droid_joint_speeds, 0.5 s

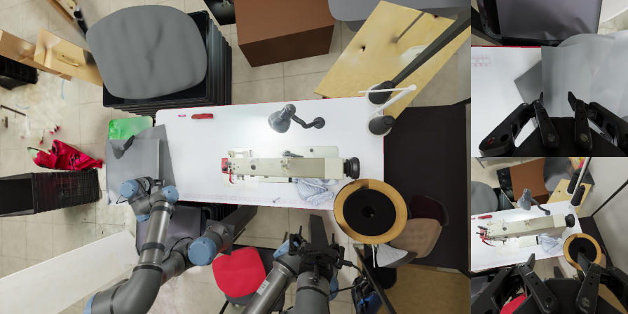R joints 60 -144 114 -85 -76 -27, 266 -191 415, 47 -1 -88, -2 -100 0, 87. L joints 123 -88 134 -141 -78 -154, 244 646 59, -3 23 -97, -13 96 23, 54. Camera 484 -134 1175, -3 29 -96, 14 -95 -29

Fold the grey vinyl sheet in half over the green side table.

[0.00, 0.00, 0.00, 0.00, 0.00, 0.00, 0.00, 0.09, 0.07, -0.08, 0.15, -0.29, 0.07, 0.07]
